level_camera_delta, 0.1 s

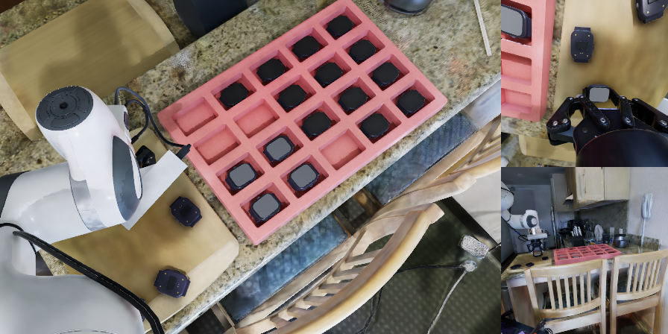R -223 814 252, 0 100 -2, -64 -1 -77, 61. Camera 848, 0 94 35, 100 0 0

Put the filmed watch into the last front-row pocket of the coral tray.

R529463507501503500489
